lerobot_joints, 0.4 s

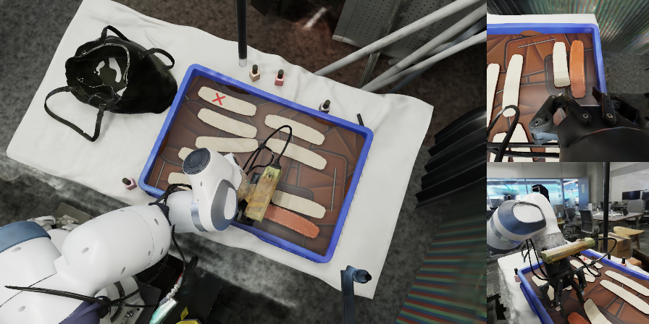R joints -32 2 -5 -145 -59 152 -71, 373 -332 109, -3 -50 -87, -100 7 0, 62. Camera 229 -324 1272, 21 7 -97, 33 -95 0
{"j1.pos": -31.7, "j2.pos": 2.3, "j3.pos": -4.7, "j4.pos": -145.4, "j5.pos": -58.8, "j6.pos": 151.9, "j7.pos": -71.1, "grip.pos": 72}

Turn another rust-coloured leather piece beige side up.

{"j1.pos": -30.6, "j2.pos": 5.5, "j3.pos": -4.0, "j4.pos": -141.9, "j5.pos": -57.4, "j6.pos": 150.9, "j7.pos": -70.9, "grip.pos": 71}
